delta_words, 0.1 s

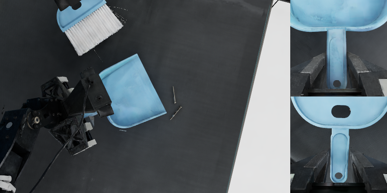R -193 586 337, -6 100 4, -78 -2 -62, 24. L -134 627 50, 29 95 14, 44 0 -90, 23. Camera 693, -1 99 14, 100 1 0

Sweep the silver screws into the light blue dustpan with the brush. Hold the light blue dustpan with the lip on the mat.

R right 6 down 9 away 32 tipaway 3 cw 9 tipright 1 close 24 L left 25 down 11 near 4 tipnear 1 ccw 12 close 23
